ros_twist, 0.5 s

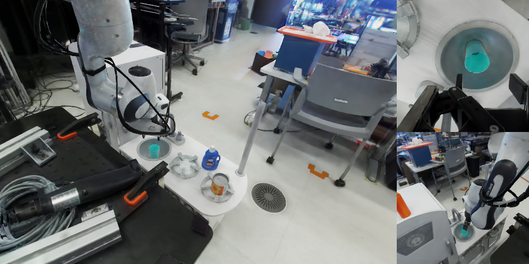R 591 218 95, 19 14 -97, -56 83 1, 63. Camera 166 -335 675, 64 46 -61, 64 -76 10

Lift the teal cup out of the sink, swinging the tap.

twist: {linear: {x: 0.020, y: 0.015, z: -0.095}, angular: {x: 0.00, y: 0.00, z: 0.00}}
gripper: {position: 0.063}
